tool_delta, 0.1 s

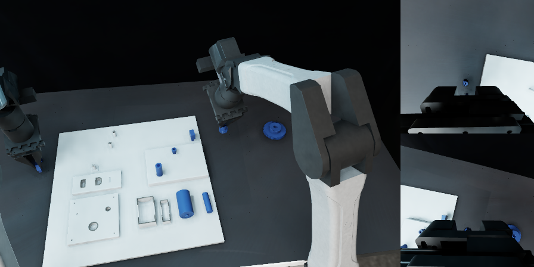R 62 637 577, -16 87 46, 93 -1 36, 13. L -401 673 473, -7 98 18, 94 0 34, 7. Camera 707, 0 76 65, 100 0 0

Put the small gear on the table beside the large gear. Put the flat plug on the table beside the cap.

R503535484495510511487 L500498498500502501493
